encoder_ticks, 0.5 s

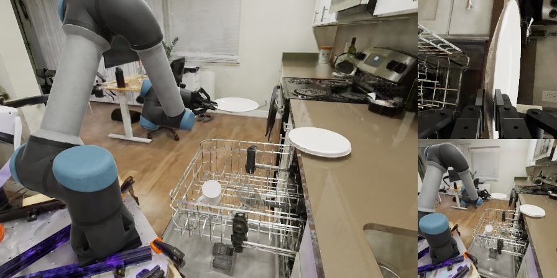R joints -149 -57 119 -212 -144 -64, 539 247 85, 85 -44 -30, 27 -14 95, 8. Camera -28 -493 375, 53 73 -44, 81 -59 0
354,1403,3405,-364,406,1316,8

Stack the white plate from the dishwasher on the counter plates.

200,1397,3401,-395,491,1259,0
